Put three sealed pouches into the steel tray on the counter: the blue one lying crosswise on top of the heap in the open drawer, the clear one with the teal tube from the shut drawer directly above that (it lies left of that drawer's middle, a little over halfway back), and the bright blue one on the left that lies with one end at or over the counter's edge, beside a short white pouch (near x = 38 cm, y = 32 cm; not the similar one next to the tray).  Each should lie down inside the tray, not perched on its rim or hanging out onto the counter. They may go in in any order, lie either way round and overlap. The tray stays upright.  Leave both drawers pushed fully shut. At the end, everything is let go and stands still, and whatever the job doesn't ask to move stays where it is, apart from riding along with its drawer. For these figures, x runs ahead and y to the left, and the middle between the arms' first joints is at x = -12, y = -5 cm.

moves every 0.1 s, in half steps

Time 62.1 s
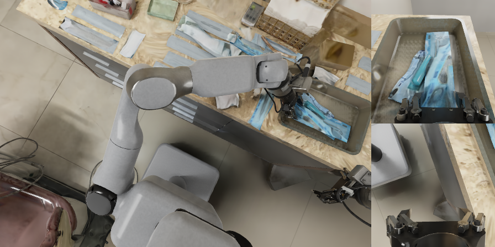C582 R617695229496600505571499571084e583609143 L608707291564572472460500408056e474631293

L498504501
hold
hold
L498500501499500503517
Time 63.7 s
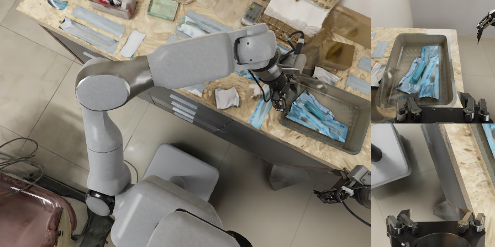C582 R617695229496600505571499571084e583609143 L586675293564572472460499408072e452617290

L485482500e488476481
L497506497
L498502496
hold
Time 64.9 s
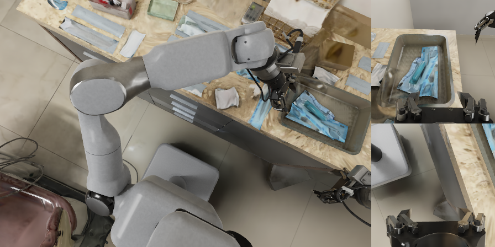C582 R617695229496600505571499571084e583609143 L585674292564572472460499408072e451615288

hold
hold
hold
hold
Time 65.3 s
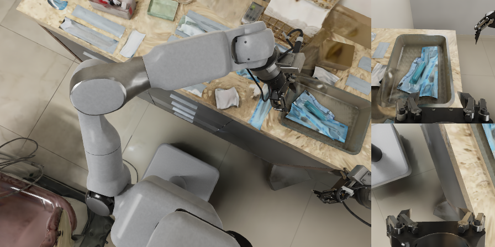C582 R617695229496600505571499571084e583609143 L585674292564572472460499408072e451615288

done
